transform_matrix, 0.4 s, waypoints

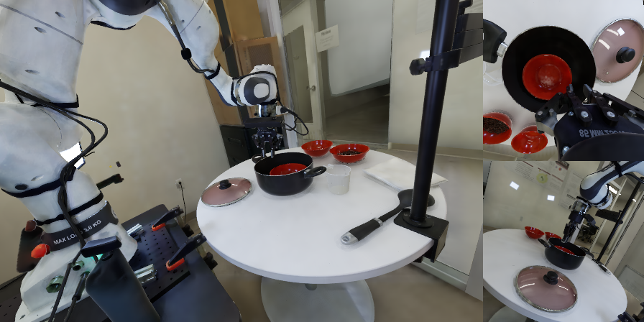R 620 25 143, -7 12 -99, -49 86 14, 32. Camera 128 -522 399, 51 80 -33, 77 -59 -23
matrix: -0.867 -0.494 -0.072 0.620 -0.499 0.858 0.125 0.025 0.000 0.144 -0.990 0.143; gripper: 0.032

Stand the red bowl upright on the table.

matrix: -0.867 -0.493 -0.072 0.621 -0.498 0.859 0.121 0.023 0.002 0.141 -0.990 0.049
